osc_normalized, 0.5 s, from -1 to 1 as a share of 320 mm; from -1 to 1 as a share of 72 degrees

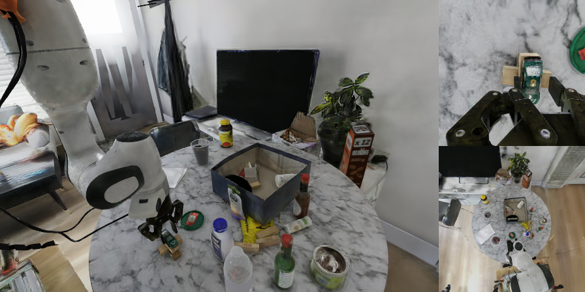R 364 16 64, 4 0 -100, 99 -12 4, 42. Camera 158 -406 587, 66 58 -47, 62 -78 -8

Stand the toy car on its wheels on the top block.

[-0.049, 0.009, 0.244, 0.003, 0.024, -0.037, 0.05]
